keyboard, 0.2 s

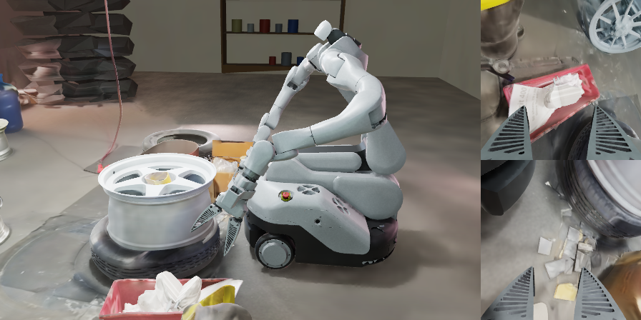R -7 928 2081, -39 87 -29, -92 -39 7, 84. L -99 704 1176, -52 84 -16, -82 -44 36, 118. Camera 1073, 0 34 94, 100 0 0

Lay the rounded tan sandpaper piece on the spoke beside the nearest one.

R> a1 z2 L> z2
